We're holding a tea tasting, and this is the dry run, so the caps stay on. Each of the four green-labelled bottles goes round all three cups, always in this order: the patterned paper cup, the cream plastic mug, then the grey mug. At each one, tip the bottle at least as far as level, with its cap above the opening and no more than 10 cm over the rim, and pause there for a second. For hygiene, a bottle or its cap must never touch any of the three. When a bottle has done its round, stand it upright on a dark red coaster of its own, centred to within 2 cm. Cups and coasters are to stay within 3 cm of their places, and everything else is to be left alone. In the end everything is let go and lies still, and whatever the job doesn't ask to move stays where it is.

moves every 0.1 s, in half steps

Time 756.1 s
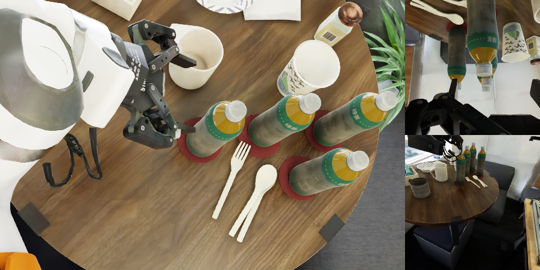C571 R537653297579561500501499600089e527597189

R491510500496504503500
R495506502
R496502503
hold
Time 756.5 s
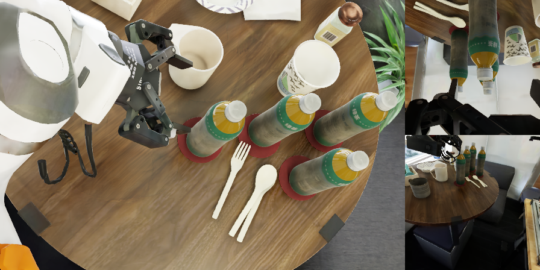C571 R536654298579561498503500600089e526598190

hold
hold
hold
hold
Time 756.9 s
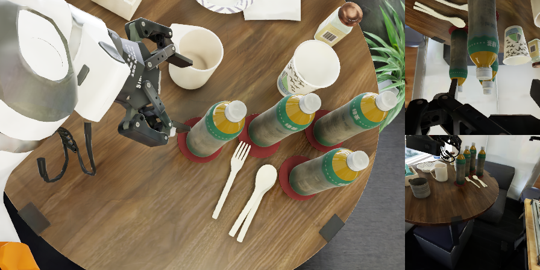C571 R536654298579561498503500600089e526599190

hold
hold
hold
hold
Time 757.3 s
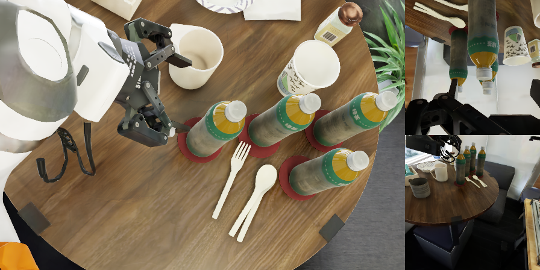C571 R536654298579562498503500600089e526599190

hold
hold
hold
hold
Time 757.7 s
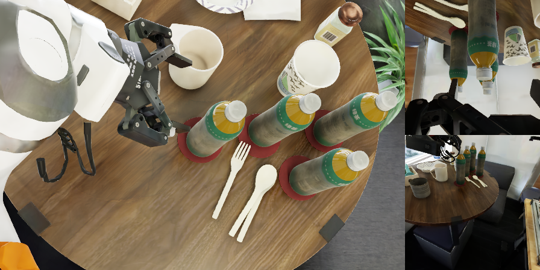C571 R536654298579562498503500600089e526599190

hold
hold
hold
hold
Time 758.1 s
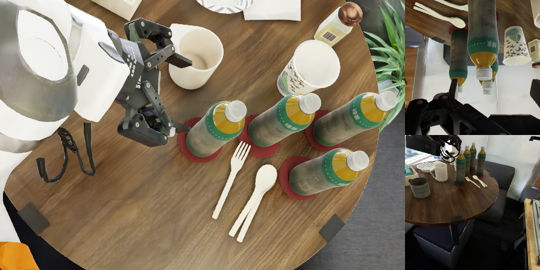C571 R536654298579562498503500600089e526599190

done
